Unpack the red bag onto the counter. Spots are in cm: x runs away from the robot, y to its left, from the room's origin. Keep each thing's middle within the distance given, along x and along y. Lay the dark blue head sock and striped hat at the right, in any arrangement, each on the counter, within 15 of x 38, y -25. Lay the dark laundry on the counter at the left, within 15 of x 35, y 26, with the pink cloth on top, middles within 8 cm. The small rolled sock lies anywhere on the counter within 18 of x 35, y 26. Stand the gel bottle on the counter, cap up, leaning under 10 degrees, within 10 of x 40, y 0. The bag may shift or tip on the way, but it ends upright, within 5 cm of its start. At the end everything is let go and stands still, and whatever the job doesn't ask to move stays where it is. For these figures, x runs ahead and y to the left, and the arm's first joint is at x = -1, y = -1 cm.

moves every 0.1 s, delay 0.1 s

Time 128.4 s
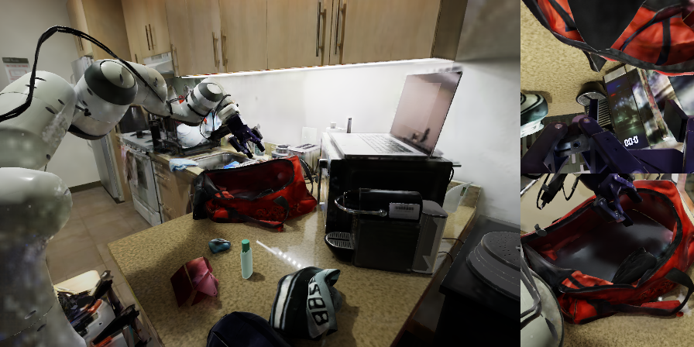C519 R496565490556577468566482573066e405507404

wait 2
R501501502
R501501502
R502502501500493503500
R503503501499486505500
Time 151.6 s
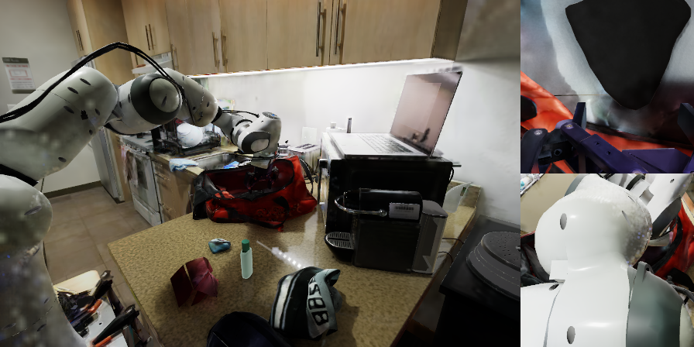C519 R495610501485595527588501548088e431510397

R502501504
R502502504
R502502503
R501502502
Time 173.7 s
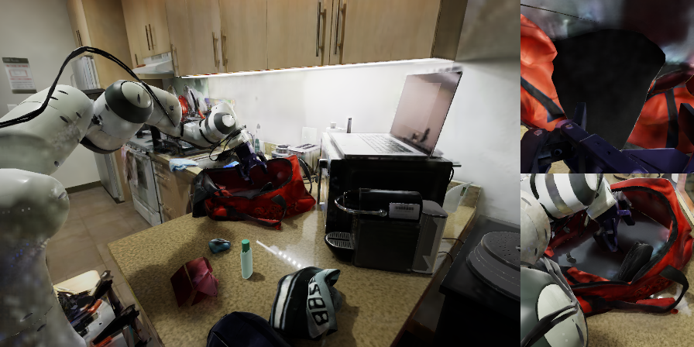C519 R497597501545588486567477571088e410517407

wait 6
R499494498500492502500
R499489497501485504500
R499481494502475508500
R495474488503469511500
R491470481503464514500
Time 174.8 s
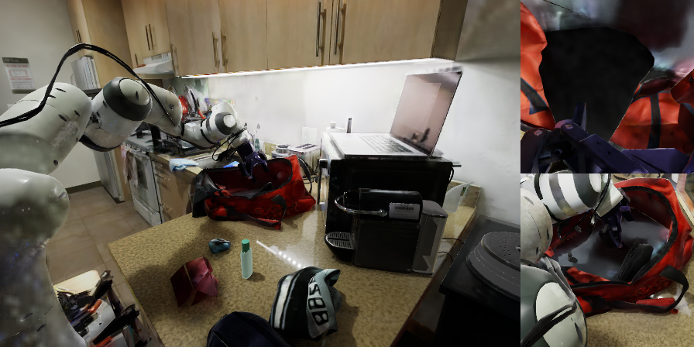C519 R501595503547588493554478581088e410514406

R485470479504462517500
R483475478504461518500
R484479479504460517500
R486484481505459516491
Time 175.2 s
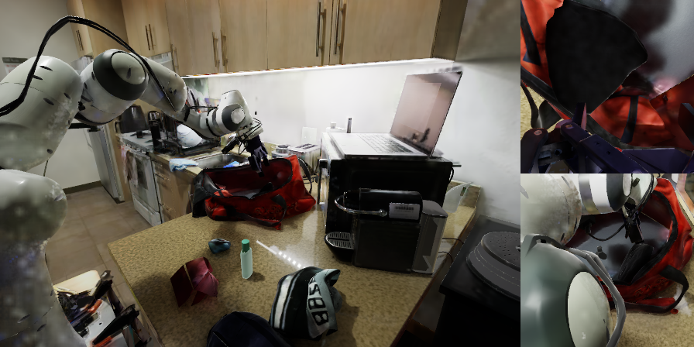C519 R504587499535593509522482596088e414499399

R488487484505459515491
R491490485506459514486
R493490486506459513494
R494490486505459513489
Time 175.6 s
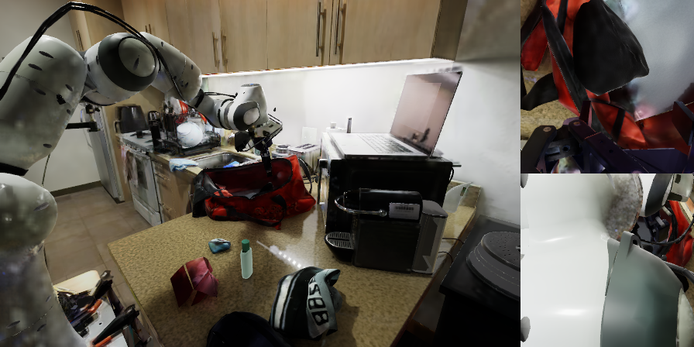C519 R506586494514597522485480597077e424492390

R495488487505459513494
R496486491505459513489
R498486495505459512494
R503493499506463511494
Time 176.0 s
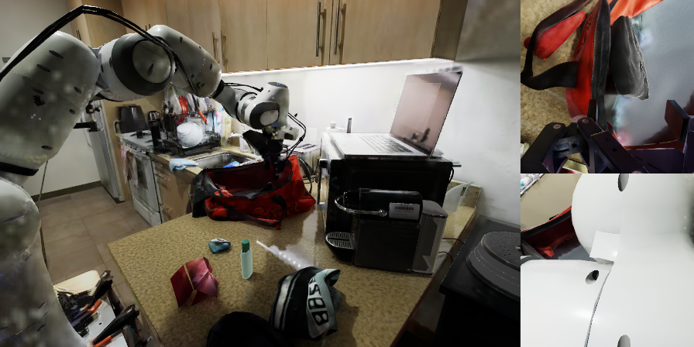C519 R508585486491596525450474583066e435492384

R507502502506466510500
R507507507505473508500
R506508510504480506500
R502504514504488504500
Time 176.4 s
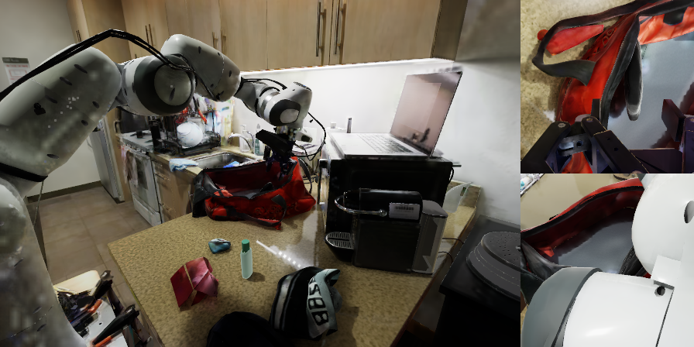C519 R510586482473594521429466562062e444500383

R499498514503494502500
R497493513503497501500
R496489510502498501500
R496488508
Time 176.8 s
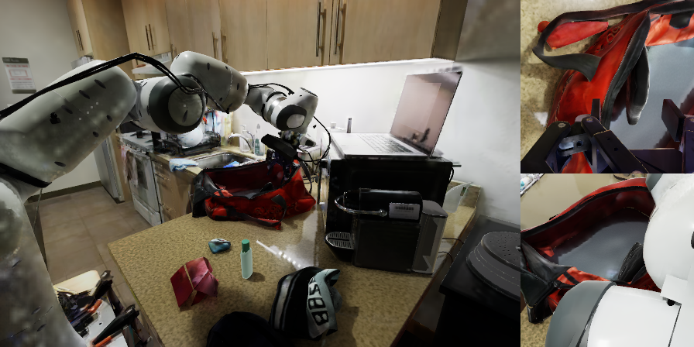C519 R512589483470593521426464556062e448508385

R496490507
R498493505
R500498502
hold
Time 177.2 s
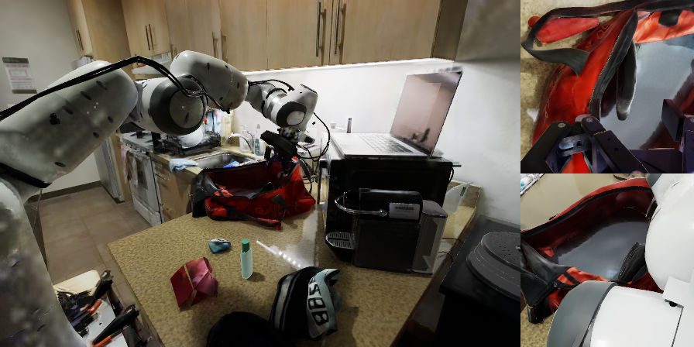C519 R510585486469592523426461554062e448509385

R501503498
R500502499
hold
hold
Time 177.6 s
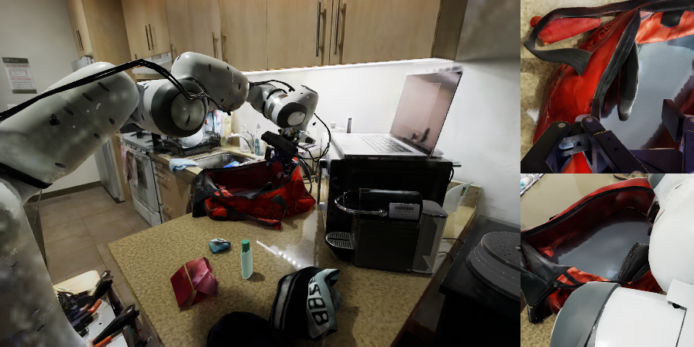C519 R511586485469592522425462554062e449509384

hold
hold
hold
hold
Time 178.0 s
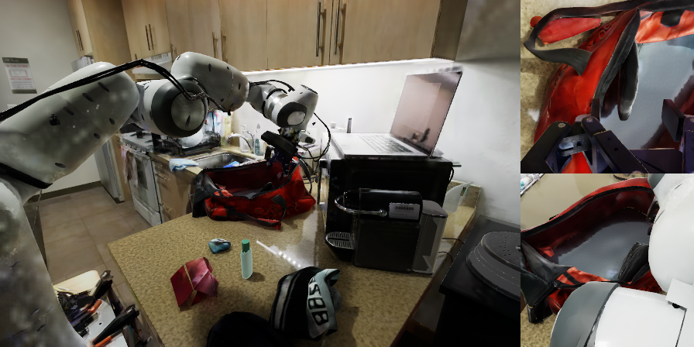C519 R511586485469592522425462555062e449509385

R495506503
R491513506
R488518508
R488523509
R491523507
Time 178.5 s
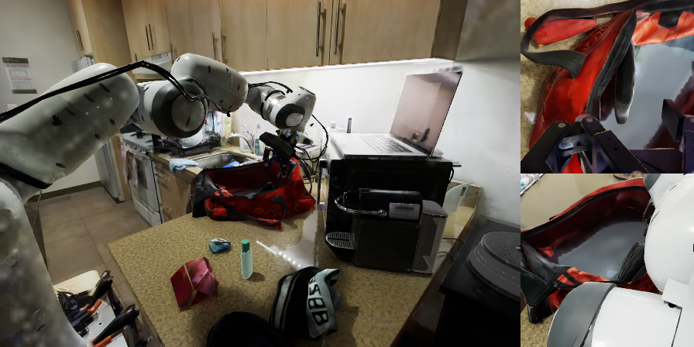C519 R508588487468592521425462555062e448510385

R493521505
R495518503
R496516502
R496514502
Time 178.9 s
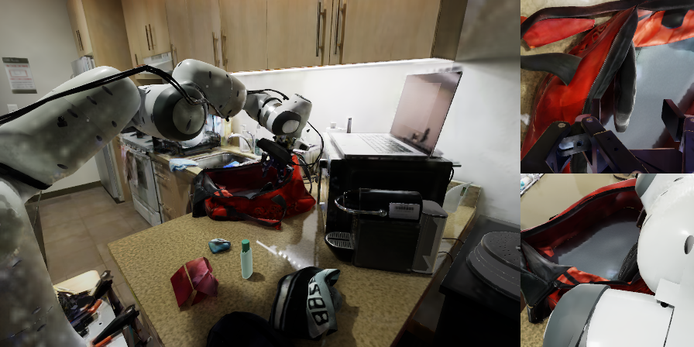C519 R506594489468593521425462555062e448512387

R496514502
R497511502
R498508501
R496506503
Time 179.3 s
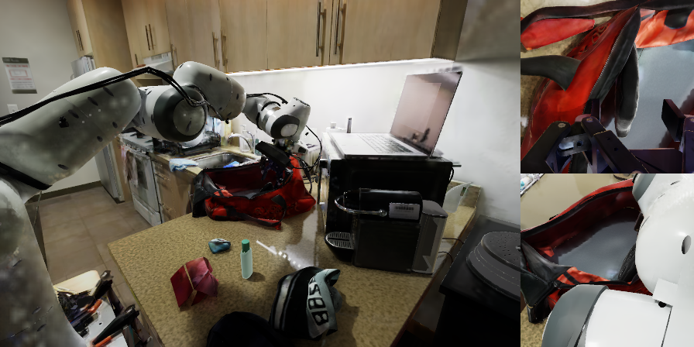C519 R505596489468593521425462555062e447512387

R494505505
R491506507
R489507508
R488508508500501498500
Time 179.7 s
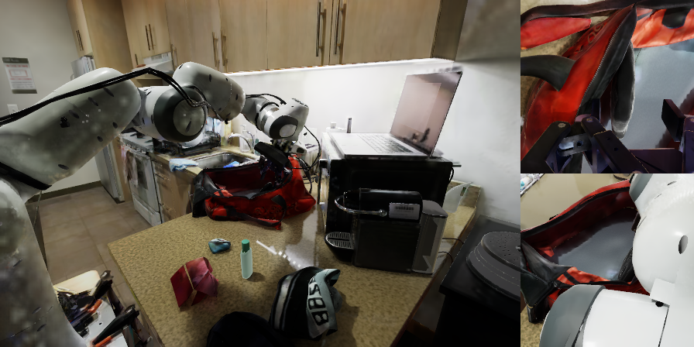C519 R504597490468593521425462554062e447512388

R489508507500501497500
R489508506499501495500
R490509505498501495500
R490509503497501495500
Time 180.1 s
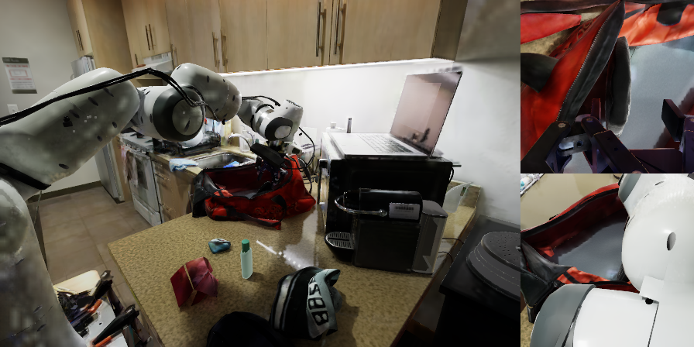C519 R501599494470593520424464555062e445512389

R491509501496501494500
R493509499496501494500
R495510498497501494500
R497508496498501495500
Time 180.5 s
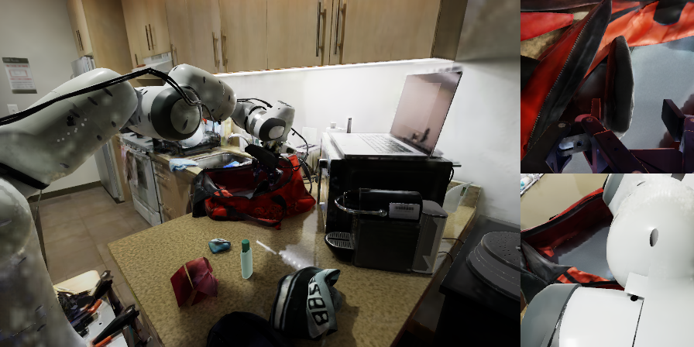C519 R497601496474595518423468556062e443512391

R500505494498501496500
R502502493
R503501492
R503500493499501498460
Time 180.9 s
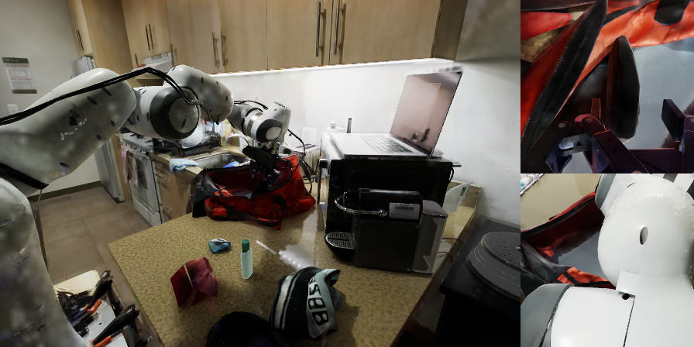C519 R496602497476596517423471556062e442512392

R503500493499500498460
R501500493499500499460
R498500494499500500460
R496501495500500500468
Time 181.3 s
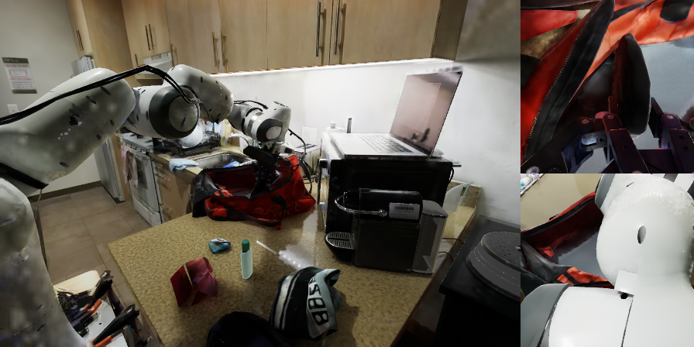C519 R498602496478596516422472557030e441512392

R497501495500500501471
R497501496500500501471
R498501497500500501471
hold
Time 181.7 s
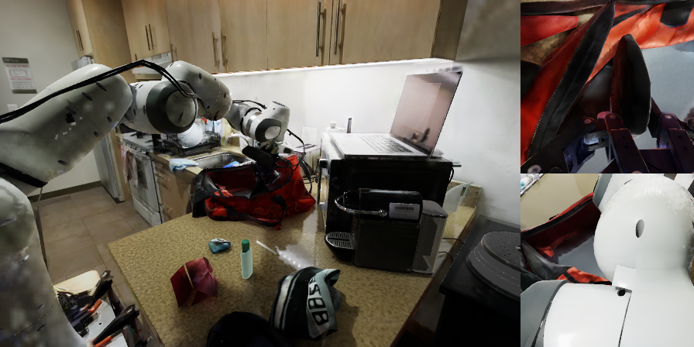C519 R497602495478596516423473557029e441510391

hold
R499501502
R499501502
R499501502
R499501502
R499501502
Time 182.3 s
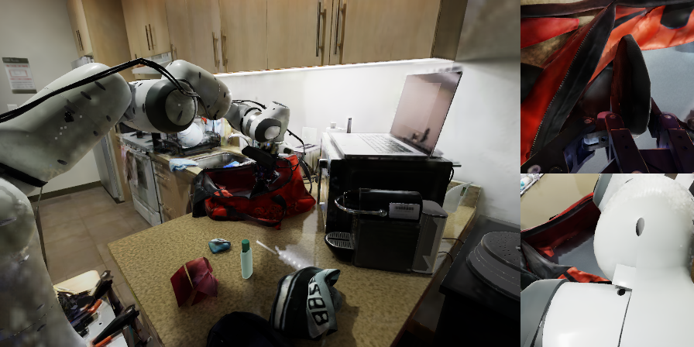C519 R497602495478596516423473557029e441509391

R499501502
R499501502
R500501502
R500501502
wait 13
R500491501
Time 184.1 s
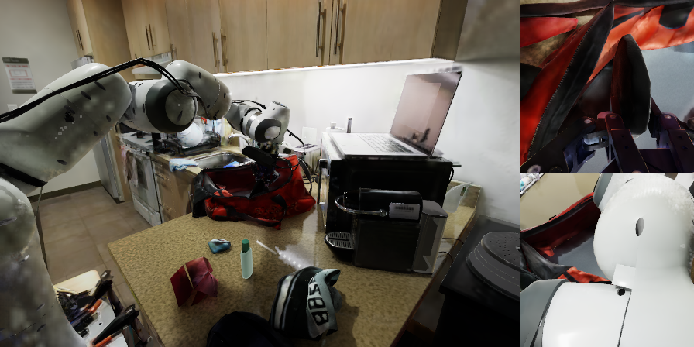C519 R497602495477596516423472557028e441509391

R499481502
R497461502502500499490
R496441503502501498490
R494424501503501498490
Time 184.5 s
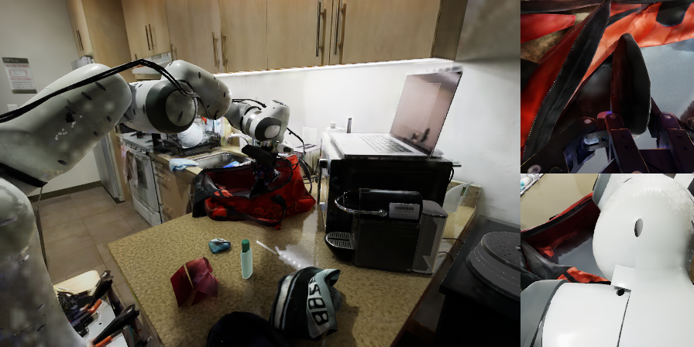C519 R497600496478596517422472556028e440509391

R491411498502502498490
R490410495502503498490
R490414493501503498490
R492432491500503499490
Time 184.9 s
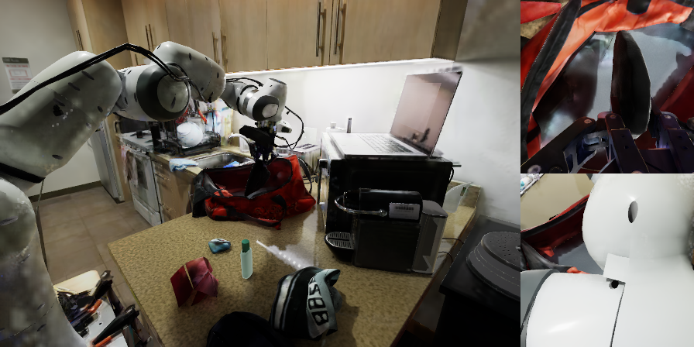C519 R496579500480596521421471554028e438502389

R494449490499503499490
R497469490498503499490
R499482491498503499490
R500488491498503499490
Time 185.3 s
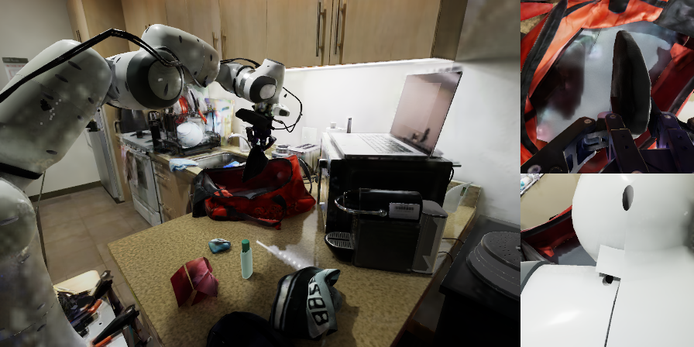C519 R494567500480595523421470554028e436497387

R500489491498503499490
R500489491498503499490
R500489491498503499490
R500489491498502499490
R499489492
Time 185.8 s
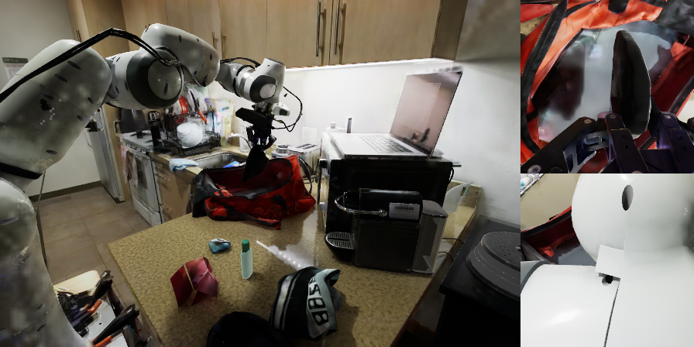C519 R494566499480595523422470556028e436496387

R498492493
R498497494
R499502496
R499504497
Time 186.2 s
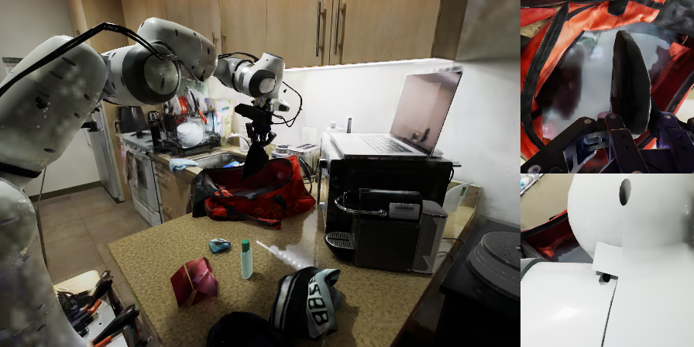C519 R494563498481596522423472557028e435494386

R500504500
R501502501
R502500503
R502499503
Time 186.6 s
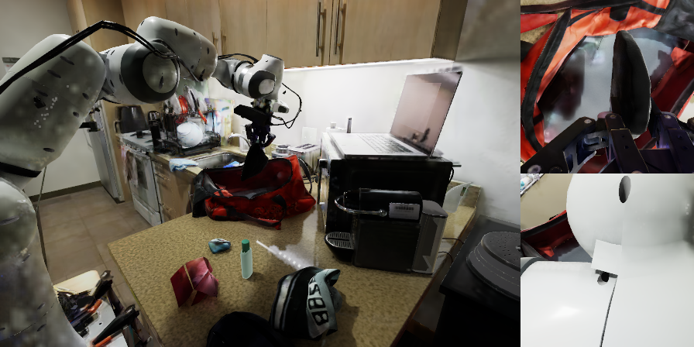C519 R493564497480596521423472557028e435494386

R502499503
R502499503
R501499502
hold
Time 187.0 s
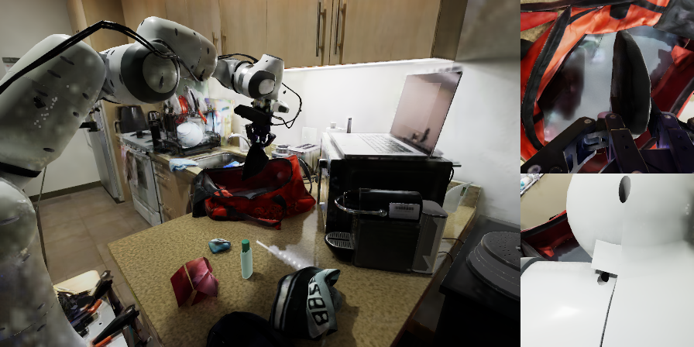C519 R494564497481596521423472557028e435494386

hold
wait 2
R489500493501495502490
R478501485501491504490
R458502470501484509490
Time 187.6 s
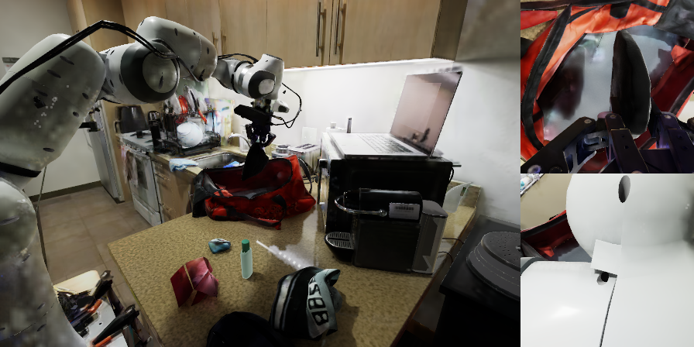C519 R493564497481596521422472556028e435493385

R441501459501479513490
R427499449501476517490
R419497443502474519490
R417497440502473520490
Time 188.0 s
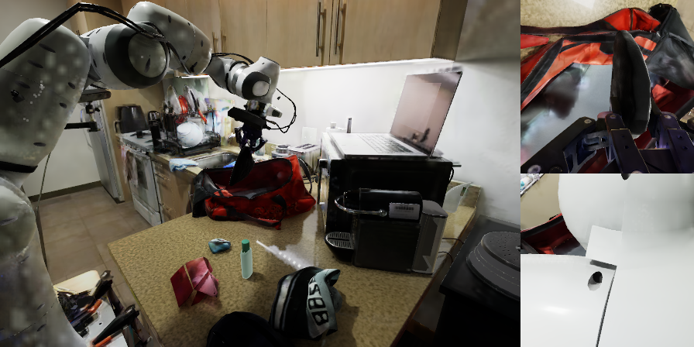C519 R480566487469594515414466539028e432485380

R416499439502472520490
R418506441502473520490
R421512444503474520490
R426521448503477518490
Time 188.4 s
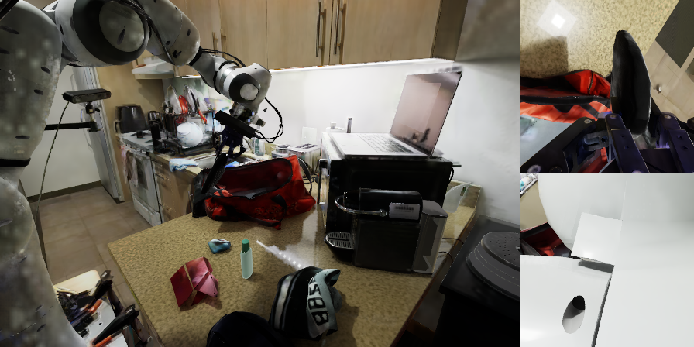C519 R458567470452588502413452514028e427476372

R430528452503480517490
R435534455503483515490
R439538458503485514490
R442541462503486513490
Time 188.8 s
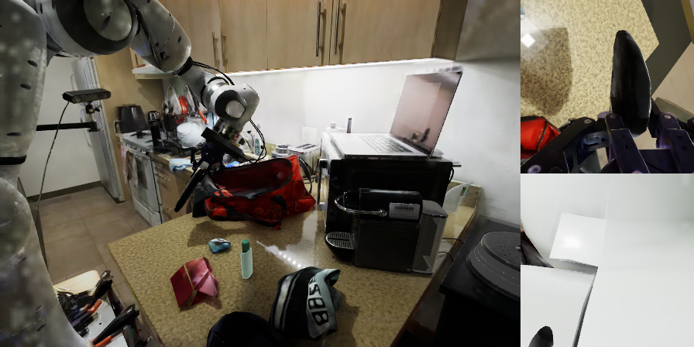C519 R439578455441580489420440495028e424472369

R444543465503487512490
R449540470503488512490
R455537476503489511490
R467535487503493509490
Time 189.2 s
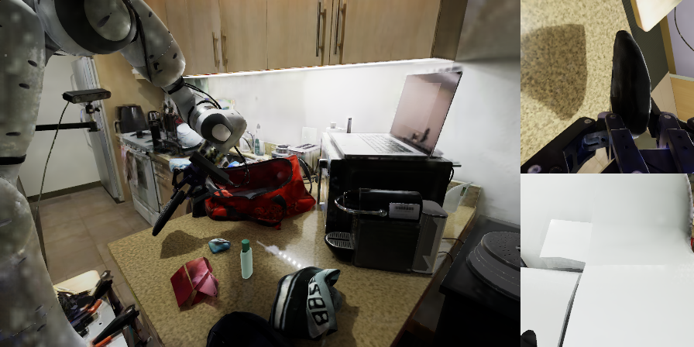C519 R424592442436574479427433483028e423472370

R477535496503497507490
R486532504503500505490
R491529508503502505490
R493523510503502505490
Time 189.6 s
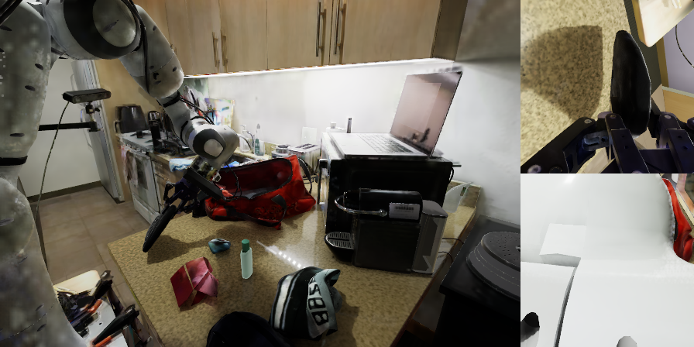C519 R418602438436573476430432479028e423474372

R494519510502502505490
R494512510502502505540
R494507511502502505540
R494503512502502505540
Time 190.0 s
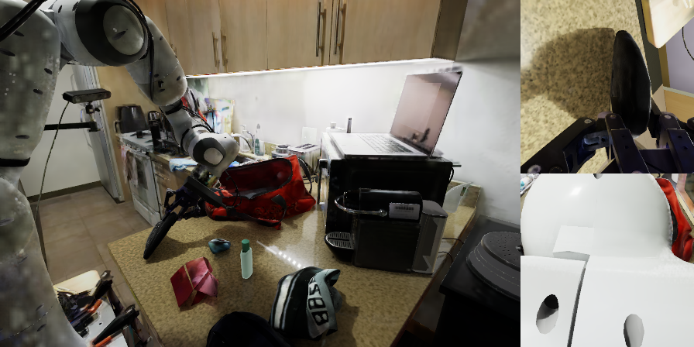C519 R418607437436573476431431478032e425476374

R495501512502502504540
R495501512502502504539
R495501512502502504525e509506502
R496502510502502504512e509506502
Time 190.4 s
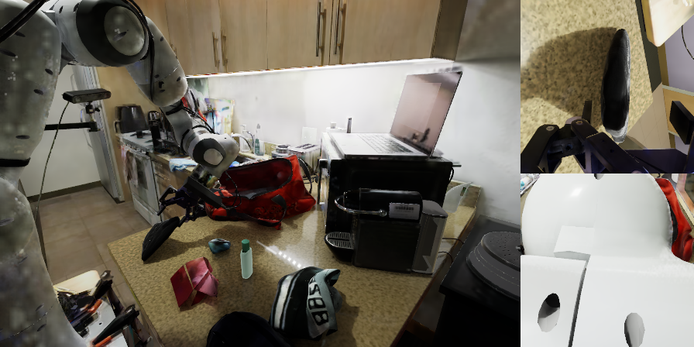C519 R417607438435572477431431479081e425476374

R498502508501501503500
R501503506
R502503503
hold
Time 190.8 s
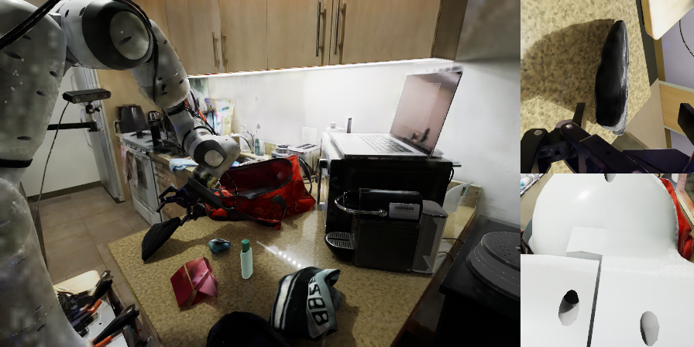C519 R417608440433571478433429478088e427477375

hold
R499498499
R499497498
R499497498
